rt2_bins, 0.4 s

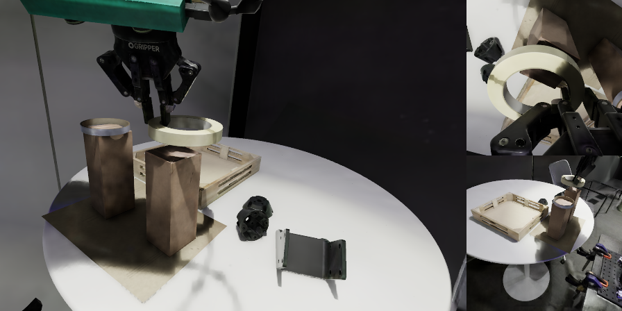R 431 -98 227, 29 15 -95, -44 90 1, 20. Camera 181 -375 313, 82 45 -36, 51 -85 12

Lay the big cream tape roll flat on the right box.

0 126 130 120 128 128 128 255
